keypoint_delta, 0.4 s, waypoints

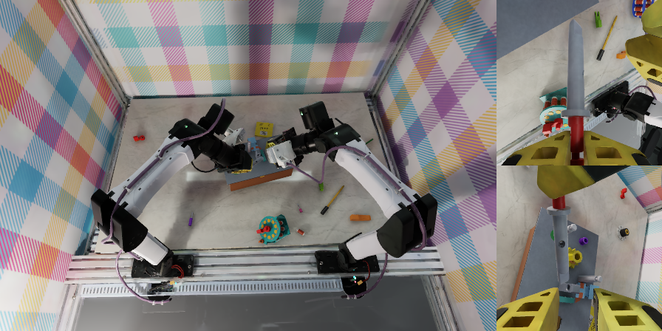R 63 707 448, -76 63 16, -36 -61 70, 23. L -8 711 395, 63 77 -1, 77 -63 -12, 7. Camera 959, -1 87 49, 100 1 0

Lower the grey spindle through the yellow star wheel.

R504501496505506487500503495 L500500500495504500505495499
